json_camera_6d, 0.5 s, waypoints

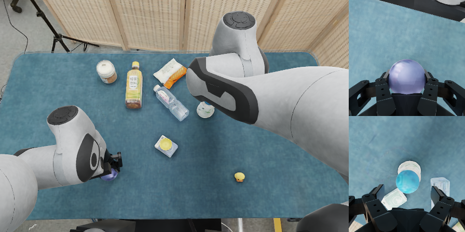R 135 -85 777, -1 37 93, -82 53 -22, 78. L -228 193 763, 8 60 80, -96 25 -9, 49. Camera 842, 1 -37 -93
{"right": {"position": [0.135, -0.085, 0.777], "rotation": [0.572, 0.764, -0.300, -0.820, 0.527, -0.222], "gripper": 0.078}, "left": {"position": [-0.228, 0.193, 0.763], "rotation": [0.257, 0.758, -0.599, -0.963, 0.252, -0.094], "gripper": 0.049}}

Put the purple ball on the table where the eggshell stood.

{"right": {"position": [0.135, -0.086, 0.777], "rotation": [0.571, 0.764, -0.299, -0.821, 0.527, -0.222], "gripper": 0.078}, "left": {"position": [-0.231, 0.200, 0.778], "rotation": [0.245, 0.760, -0.602, -0.967, 0.232, -0.101], "gripper": 0.009}}
